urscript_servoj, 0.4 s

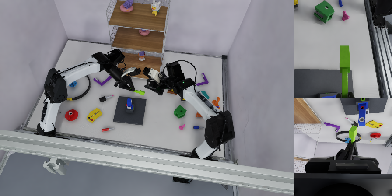R joints 35 84 71 -25 -32 -30, 292 -89 255, 25 81 -53, -97 23 -10, 31. L joints -40 120 110 -54 51 30, 289 -8 195, -28 -74 -61, -92 4 38, 6. Camera -390 -180 1202, 53 7 -84, 15 -99 1
servoj([0.6063, 1.4689, 1.2438, -0.4387, -0.5560, -0.5172]) # right
rq_move(173) # right
servoj([-0.6970, 2.1009, 1.9182, -0.9476, 0.8820, 0.5157]) # left
rq_move(240) # left

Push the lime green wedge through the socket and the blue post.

servoj([0.4795, 1.5805, 1.1255, -0.2589, -0.9852, -0.3902]) # right
rq_move(172) # right
rq_move(255) # left
